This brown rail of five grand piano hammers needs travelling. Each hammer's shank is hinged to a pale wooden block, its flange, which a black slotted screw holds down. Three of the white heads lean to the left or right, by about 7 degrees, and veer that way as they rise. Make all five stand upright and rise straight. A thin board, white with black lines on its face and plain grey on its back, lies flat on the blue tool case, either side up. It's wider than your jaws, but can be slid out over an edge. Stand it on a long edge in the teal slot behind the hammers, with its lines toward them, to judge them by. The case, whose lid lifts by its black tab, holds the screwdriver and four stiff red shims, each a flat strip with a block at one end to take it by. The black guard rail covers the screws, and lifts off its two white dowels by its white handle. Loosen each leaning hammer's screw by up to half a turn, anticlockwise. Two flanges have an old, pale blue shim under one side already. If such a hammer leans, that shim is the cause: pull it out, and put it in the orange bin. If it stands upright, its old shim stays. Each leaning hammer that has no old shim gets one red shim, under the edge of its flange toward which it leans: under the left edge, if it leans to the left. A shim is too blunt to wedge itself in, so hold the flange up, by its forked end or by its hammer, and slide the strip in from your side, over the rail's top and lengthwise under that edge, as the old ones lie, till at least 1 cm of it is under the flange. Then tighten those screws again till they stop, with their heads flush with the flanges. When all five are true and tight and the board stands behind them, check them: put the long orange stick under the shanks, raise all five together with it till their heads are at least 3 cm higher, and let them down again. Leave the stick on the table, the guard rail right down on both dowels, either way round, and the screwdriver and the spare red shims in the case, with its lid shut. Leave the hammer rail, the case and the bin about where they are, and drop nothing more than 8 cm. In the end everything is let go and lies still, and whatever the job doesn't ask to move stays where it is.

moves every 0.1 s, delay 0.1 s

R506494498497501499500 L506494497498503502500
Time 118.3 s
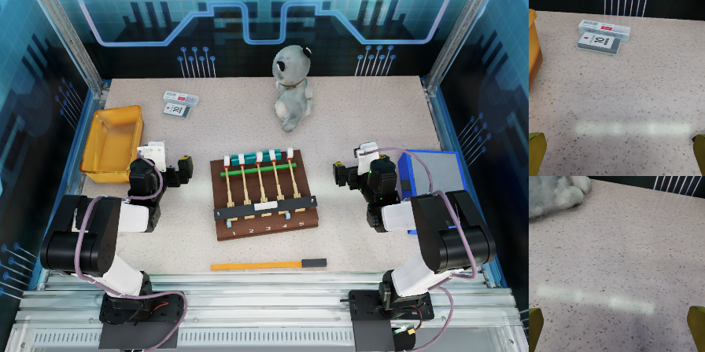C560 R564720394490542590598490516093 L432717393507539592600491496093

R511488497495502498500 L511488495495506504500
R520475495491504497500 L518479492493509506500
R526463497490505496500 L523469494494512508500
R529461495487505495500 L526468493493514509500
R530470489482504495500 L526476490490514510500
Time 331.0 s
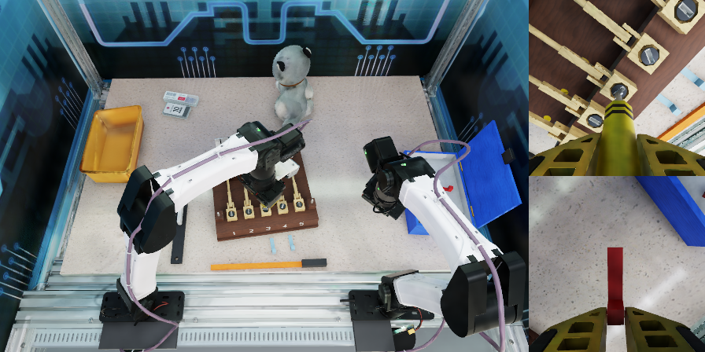C560 R573709353517596523574503433009 L499707355503600502577499436021

L500502501496427498490
L500501501497427498490
L500501502497426498490
L500502502497426498490
L499502502497426498490
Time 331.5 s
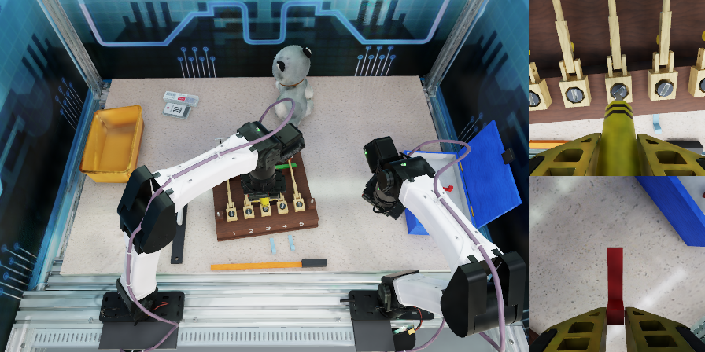C560 R573709353517596523574503433009 L499707355504600501599496517021

L499502502498446499490
L498501501499466500490
L498502501500482500490
L498502502500490500490
L498502502500495501490
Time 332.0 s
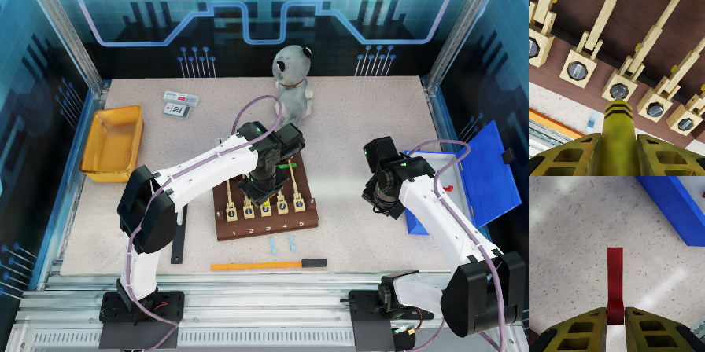C560 R573709353517596523574503433009 L500707355504600502577496563021

L498502501500497501490
L498501501
L498501502
L498501501
L498501501
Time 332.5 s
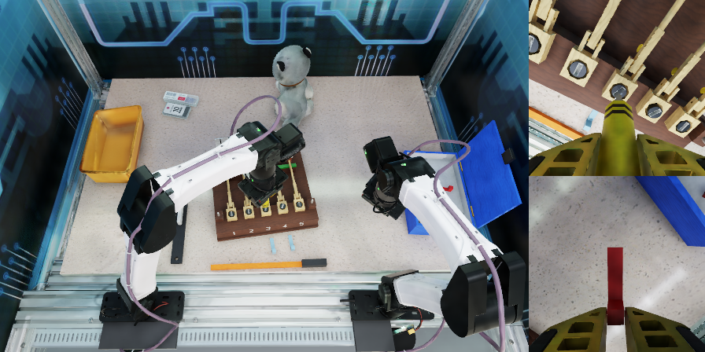C560 R573709353517596523574503433009 L500707355504600502575496566021

L498501501
L499501501501503501490
L499501501501506501490
L498500501501509501490
L498499501502511500490
L498497501502510500490
L497495500502508499490
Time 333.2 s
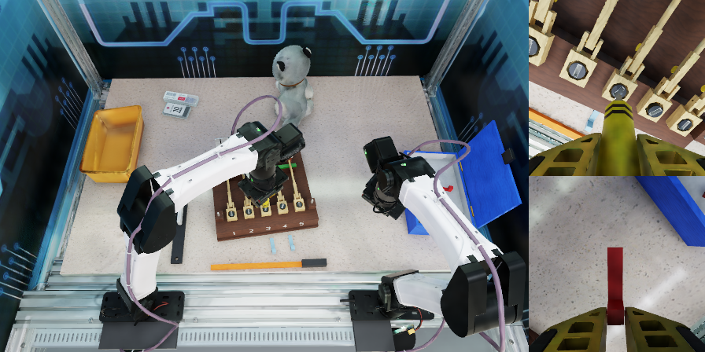C560 R573709353517596523574503433009 L500707355505600502578496563021

L497492500503506499490
L497489500503505498490
L496486500503504498490
L496483499504504497490
L496483499504504497490
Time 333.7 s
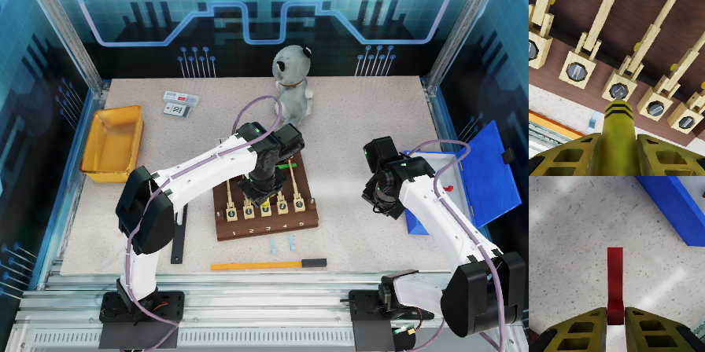C560 R573709353517596523574503433009 L500707355505600502579495561021

L496483500504504498490
L496483500503504498490
L496483500503503498490
L496483500503503498490
L496483500503503498490
L497484500503503498490
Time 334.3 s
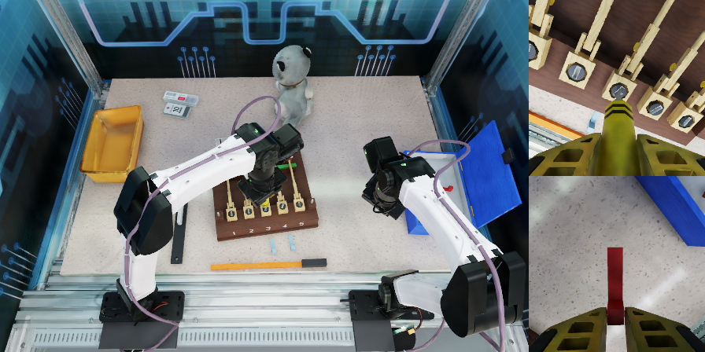C560 R573709353517596523574503433009 L499706355506600503580493560021

L497487499502502499490
L498492500
L499496499
L500497500
L501497501
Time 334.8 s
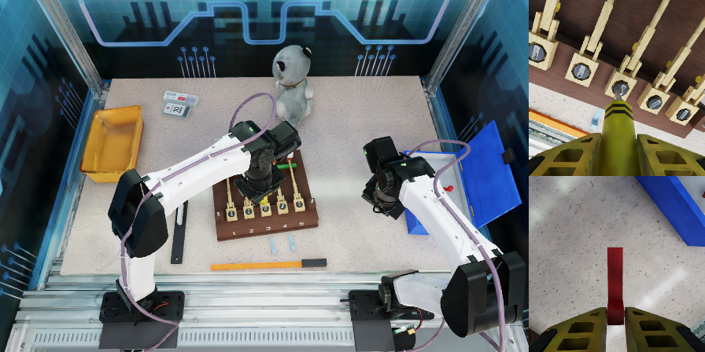C560 R573709353517596523574503433009 L498703355507600505581492558021

L502498501
hold
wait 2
L499498506501500496490
L497495513501500493490
R493500499500497500492 L495489525501501487490
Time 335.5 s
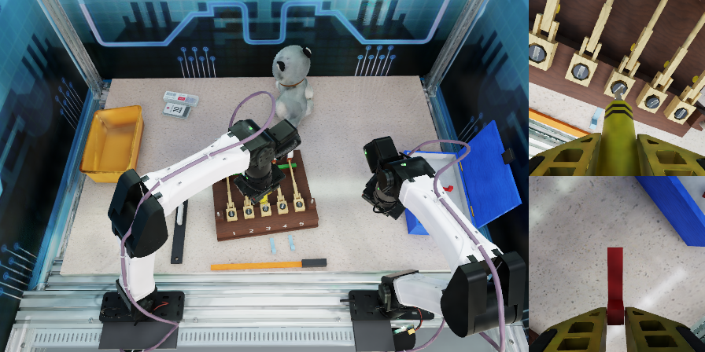C560 R573709353517596523574503433009 L498702356507600505581491558021

R486500497500494500492 L496485533502503481490
R486500497500494500492 L501488526502504482490
R477501496500492499492 L505489525502505480490
R469501494501489499492 L507490525502507479490
R466501493501488499492 L508492525501507479490
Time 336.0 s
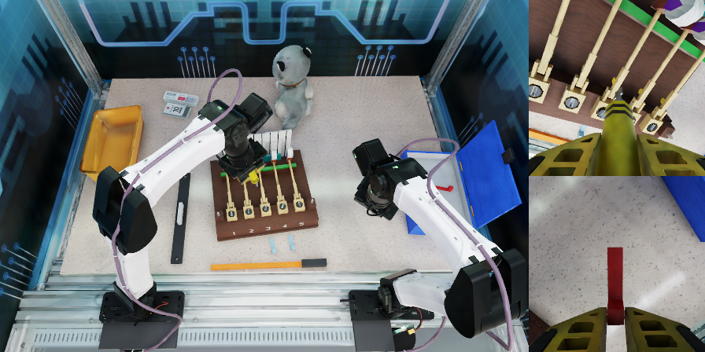C560 R566709352515596525581503441009 L492697368522597508577478560021

R466501492500489499492 L506494529502506478490
R466502492500489499492 L508495529502506478490
R465501492501489499492 L511496527503507478490
R463499493502488500492 L511500529503507478490
R461497493503488501492 L511504532502506477490
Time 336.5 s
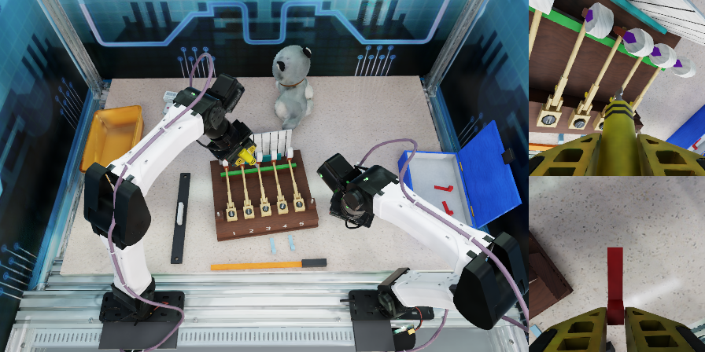C560 R551711347510596526592501461009 L488693380541590511571461558021

R464497495503490501492 L512509531502506479490
R462499495502489501492 L513514527500506482490
R460500497502489502492 L515516522500507484490
R460501497503489502492 L515515518500506486490
R458502498503488503492 L514512513500505489490
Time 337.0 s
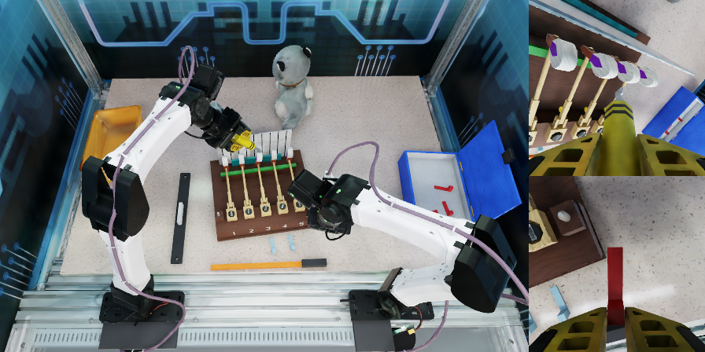C560 R536713342506596527598499481009 L487692389557581513564447556021

R456504499503488503492 L513511508500505491490
R453505500502487503492 L513512505499505493490
R464503502502490503492 L512513505499504494490
R467502503502490503492 L512514505499504495490
R469502502502490503492 L511514505499503495490
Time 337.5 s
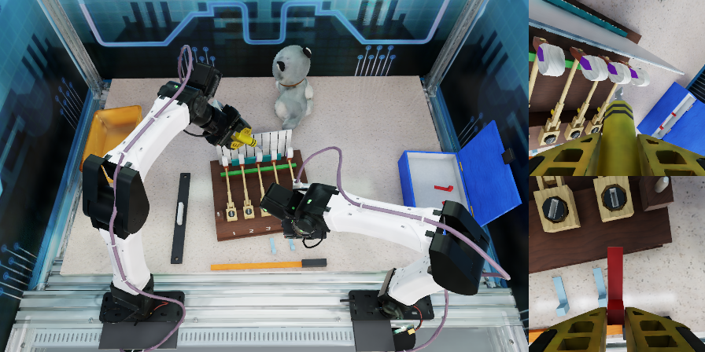C560 R521716339501596528600500497009 L488692391561579513562443554021

R468503501501489502492 L509513504499503496490
R471503501501489502492 L506508502499502497490
R475502501501491502492 L504502502
R479501501501492502492 L502499501
R481500501500493502492
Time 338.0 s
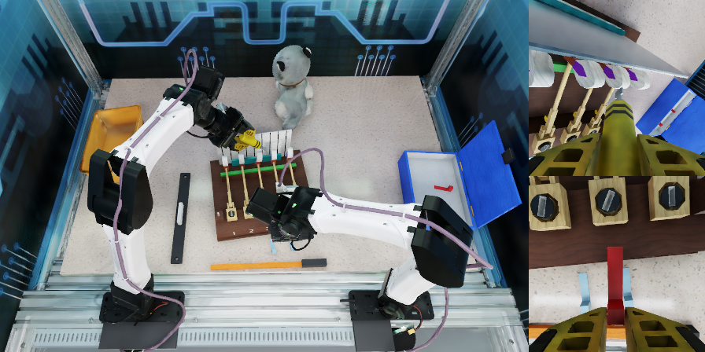C560 R513718339498596528600500508009 L490695392564576510561442553021

R483500501500494502492
R483500501500494503492
R483501500500494502492
R483501500500494502492
R484501500499495502492
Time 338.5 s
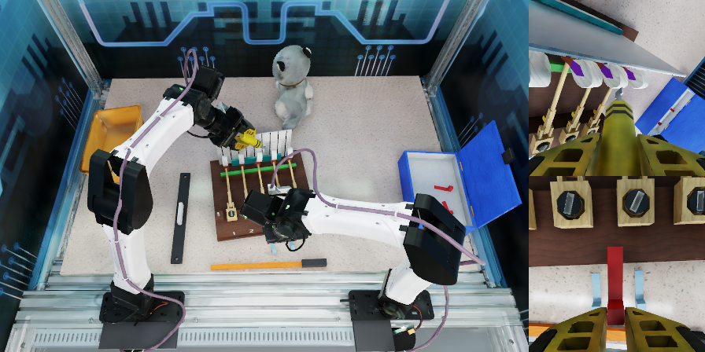C560 R510718339496596529599500513009 L491695392564576510561441553021

R487500500499496502492
R490499500499497503492
R491499500499497503492
R491499499499497502492
R492499499499498502492
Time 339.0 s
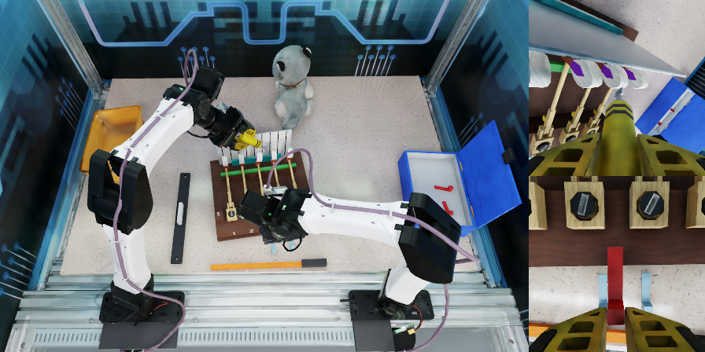C560 R508719339495596529599500515009 L491695392564576510561441553021

R493499499
R495500499
R497500499
hold
hold
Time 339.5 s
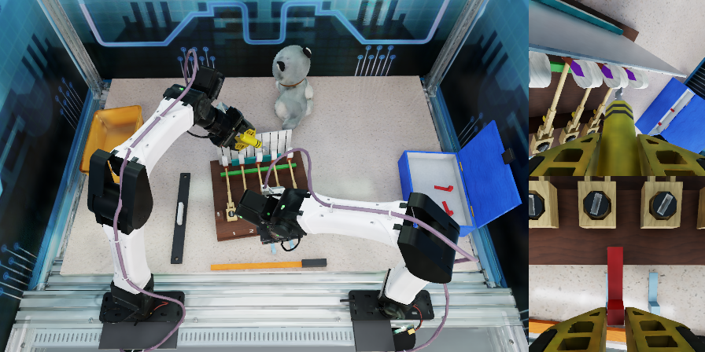C560 R506718338493596528599502517009 L491695392564576510561441553021

hold
hold
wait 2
R500504501 L500503500
R500507502 L500507500
R500507502 L500507500
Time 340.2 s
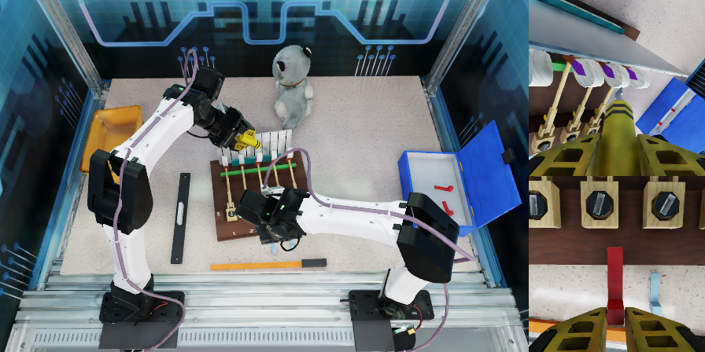C560 R506719338493596528599502517009 L490696392564576510561442554021

R502508502 L500510500
R503510502 L501512501
R504512501 L501512501
R505515501500500498492 L502509502
R507516501 L502506503
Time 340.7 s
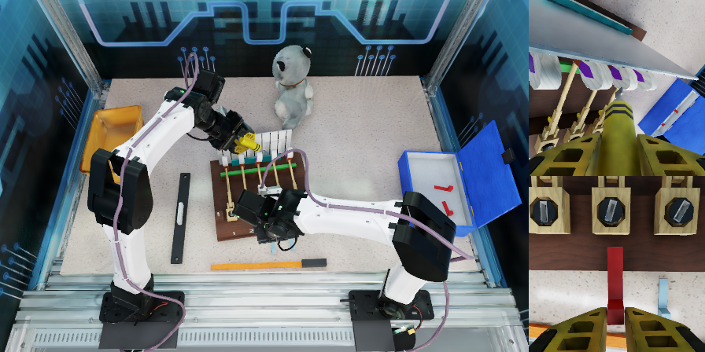C560 R503720339491595528598504517009 L490698391564577508561443554021

R509516501 L502504503
R509513500 L501504502
R509510500 L501504502
R509509500 L501503501
R510509500 L501501501
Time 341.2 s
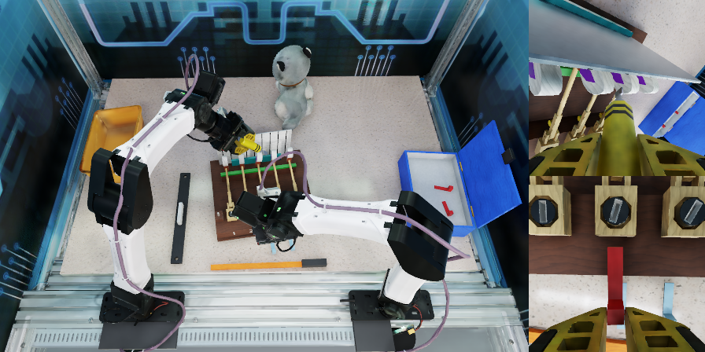C560 R503722340490595529598505518009 L490699392564576509561442554021

R510509499
R509507499
R506504500
R503502501
R502501502
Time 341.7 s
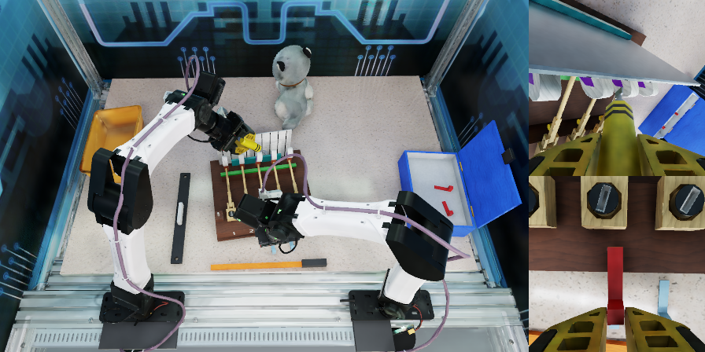C560 R505724339492596528598502518009 L490700392564576510561442553021

R502500502
hold
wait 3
R501500501 L498499499
R500501502 L495499498
R501501502 L493500497
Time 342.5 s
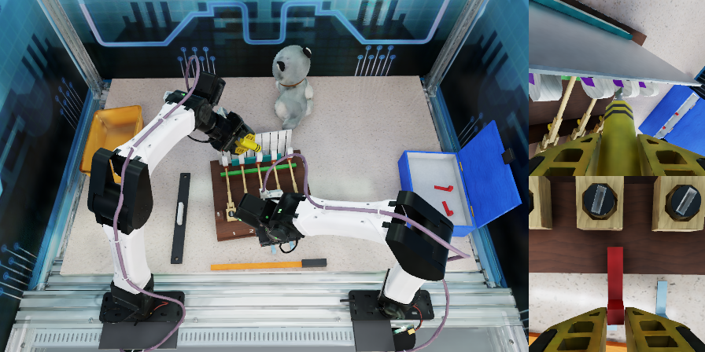C560 R505724339493596528598502518009 L490700392564576510561442554021

R500502503501500501492 L492498497
R500502503 L490496497
R500502503 L487496497
R498500504 L488495497
R498500503 L490496497
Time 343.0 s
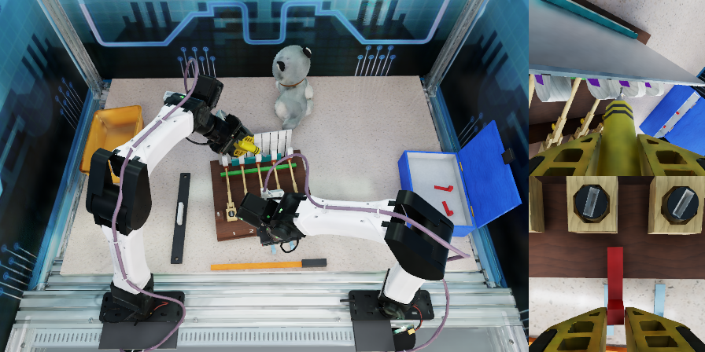C560 R506725340493596528598502517009 L489701391565576509560442554021

R498500502 L492497498
R499500502 L493496498
L493495498
L493495498
L493495498
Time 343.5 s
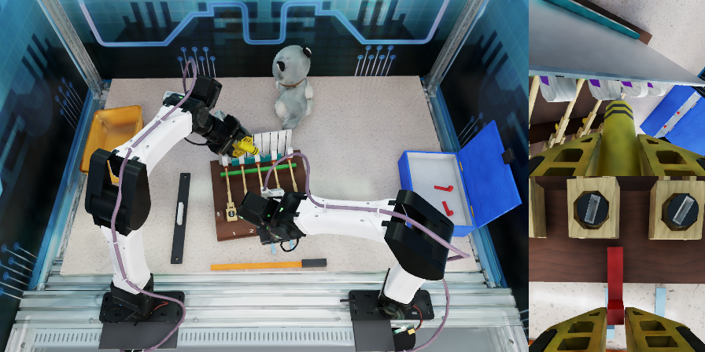C560 R506725341492596528598503518009 L489701391565576509561442554021

L494496499
L496497499
L497499499
hold
hold
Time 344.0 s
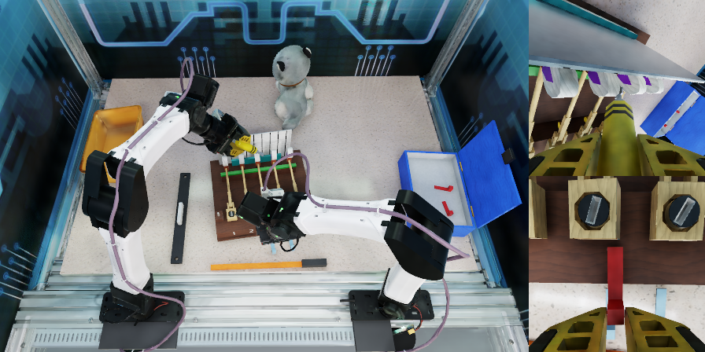C560 R505725341492596529598503518009 L487700391565576510561441553021

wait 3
R500501500
R500501501
R500501502
R499500504501500500492
R499501505
R499501506
R498501508502500500492
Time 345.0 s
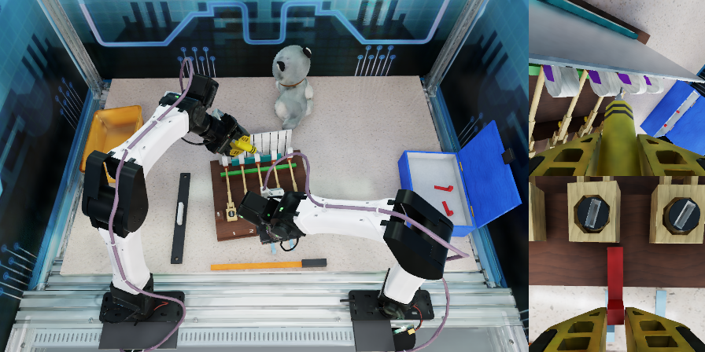C560 R505725341492595529598503518009 L487700391565576510561441553021

R498501509
R498500510
R497501512
R497500513502501500492
R497500514
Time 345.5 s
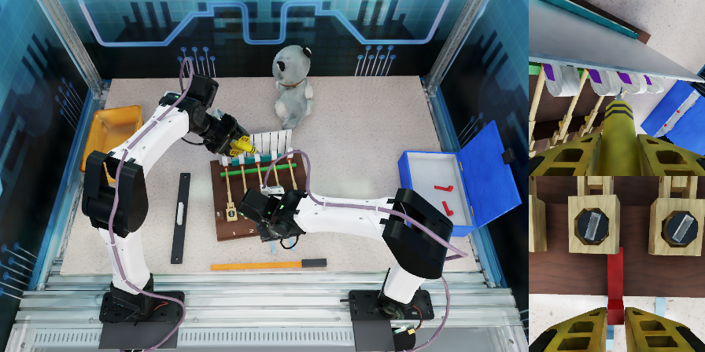C560 R505725343492595530598503519009 L487700390565576510561441553021

R496500513
R496500514503501500492
R496500512
R497500510
R497500509
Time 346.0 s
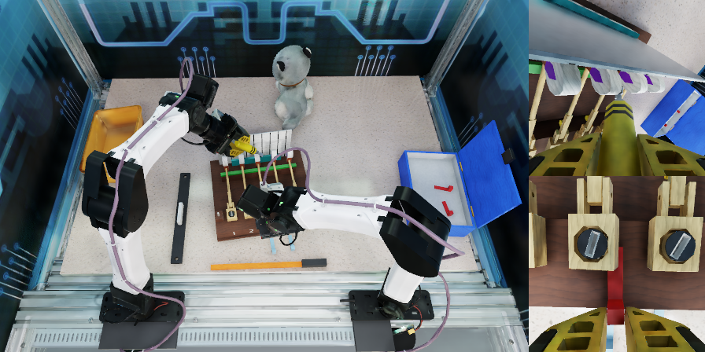C560 R505725345492595530598503519009 L487700390564576510561441553021

R497500509
R497501508
R497500508
R497500508
R497500508
R498500506
R498500505
R499500503501501500492
R500500502
R500500502501500500517
R500500502501500500517
R500500502500500500514
hold
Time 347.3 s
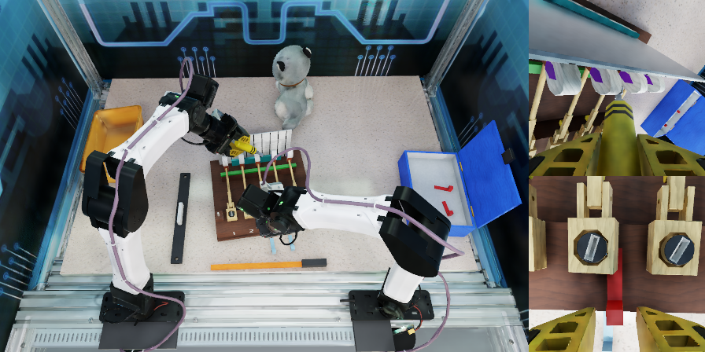C560 R505725346492595531598502519024 L487700390564576510561441553021

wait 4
R499497499501500501500
R499496498
R499491496502500503500
R500486495502500505500
R500475494503501506500
R499464493504501507500
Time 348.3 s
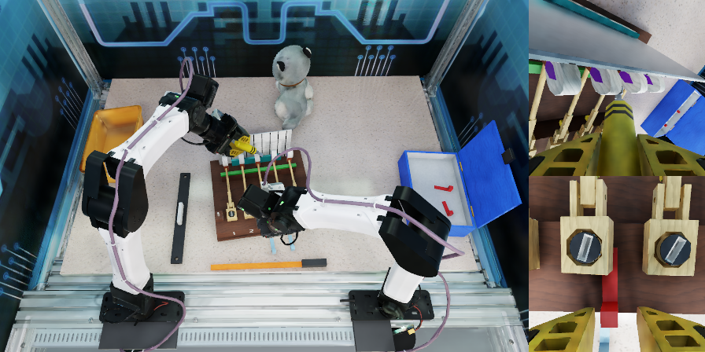C560 R506725346492595531598502519025 L487700390564576510561441553021

R501460493502503507500
R505461493499506506500
R513467496495514506500 L505499502
R519474497491519508500 L510498503
R524480497489523509520 L513491504
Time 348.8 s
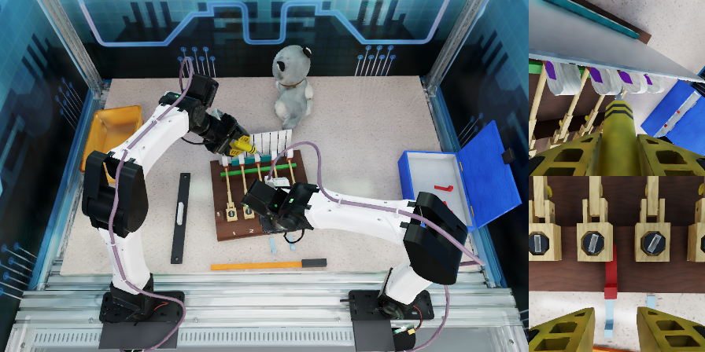C560 R507716345488594532599507514025 L487699391564576510561442554021

R525484496487525510519 L515487502
R523487494487524510510 L517489490497501505490
R523490492486524511500 L517494479495501512490
R524492490486524511500 L516501468493500518490
R525494489485524511500 L513506464492499521490
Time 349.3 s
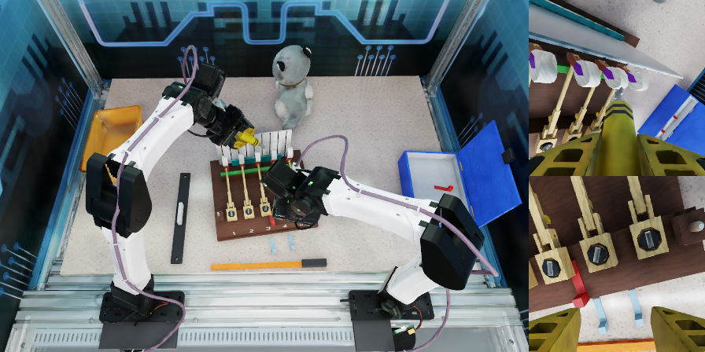C560 R516713348488596525597516484044 L490692391557581514565445553021

R525494488485524511500 L509512460491498524490
R523494488485524511500 L506514458491497525490
R522494487486523511500 L505517455492496525490
R520494487486523512500 L504519452492495525490
R514494487489517510500 L501517464494495519490
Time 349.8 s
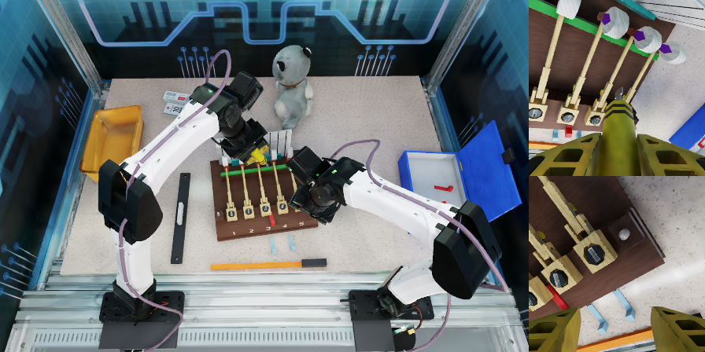C560 R527713350484597517586522454044 L496692376533594509577467555021

R512494487490516510500 L500515465495495518490
R512494487490516510500 L501515464495495519490
R513494488490515509500 L502515465496495518490
R515494489490517511500 L504517467495496515490
R515494489489519512500 L501521473495496513490
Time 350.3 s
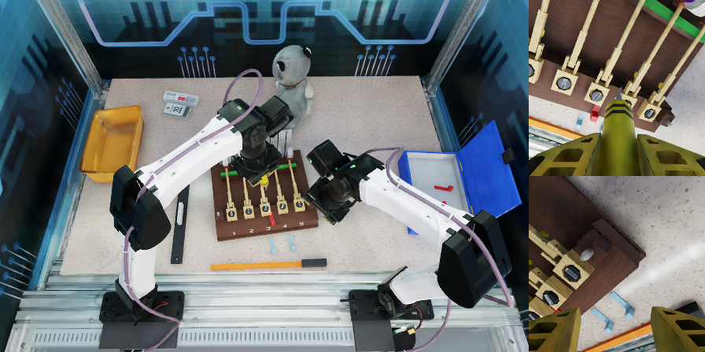C560 R533712351479597513573524436044 L499695362513599507580485558021

R518494489488522513500 L498522483495496511490
R517493489488522514500 L497525489496498509490
R516493488488522515500 L497522491496499507490
R515493488489522516500 L497519491496500506490
R514492488489522516500 L499516491496500504490
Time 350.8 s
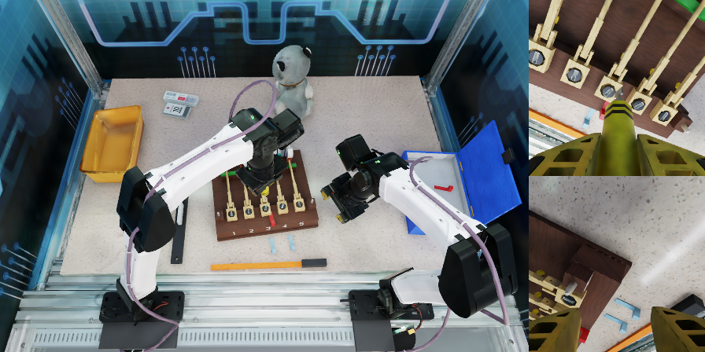C560 R543712352471595511549525417044 L499698359506600507579491561021

R513492489489522516500 L499516491496501504490
R512492489490522517500 L499516491496501504490
R512493489490522518500 L500515492496501504490
R511492489491522518500 L501512494497501503490
R510491490491521519500 L501508496498500502490
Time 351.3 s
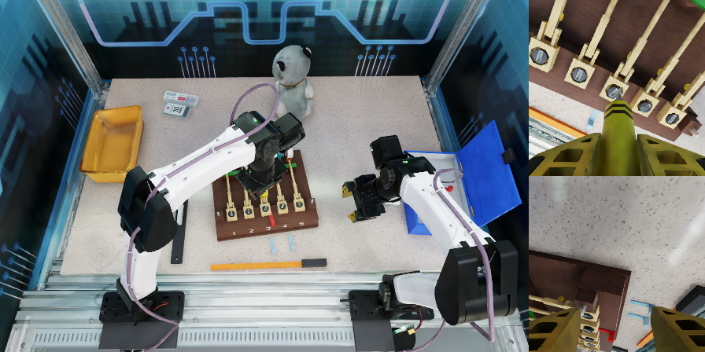C560 R553712353462591514519522404044 L499700358503600505579495561021

R509491491492521519500 L499504497
R509491491492521519500
R508490491493521520500
R507489492494520520500
R507489493494521521500
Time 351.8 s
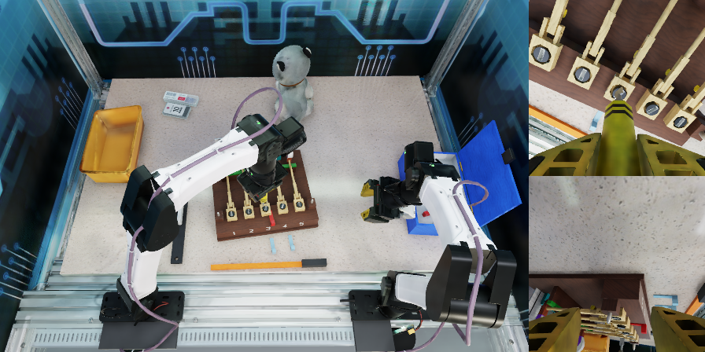C560 R563712354453586521487517402044 L499702357501600503579497561021

R505489494495519520500
R499489493496514518500
R496490493496512517500
R495490493497511516500 L501498501
R496491494496511516500
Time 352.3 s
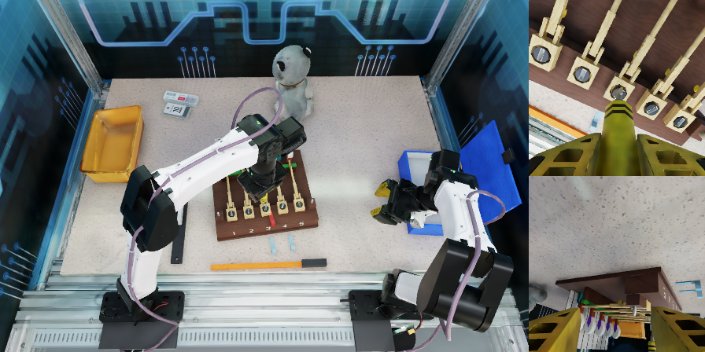C560 R569711355448580529466512407044 L499702357501600503579497561021

R495491494497510515500
R492491494497507513500
R492493494497507513500
R494492495497508514500
R496493495497509514500
